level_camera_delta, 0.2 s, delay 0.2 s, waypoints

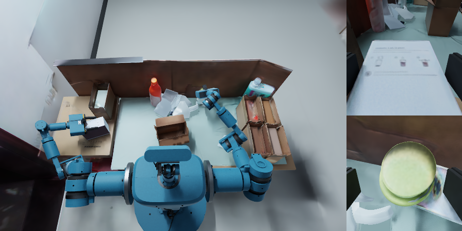R 224 1215 866, -14 77 62, 98 0 22, 72. L -521 1210 605, 90 33 29, 31 -1 -95, 72. Camera 1396, 1 88 48, 100 -1 0

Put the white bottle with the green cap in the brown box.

R501512510500499500501 L498495501509499474500
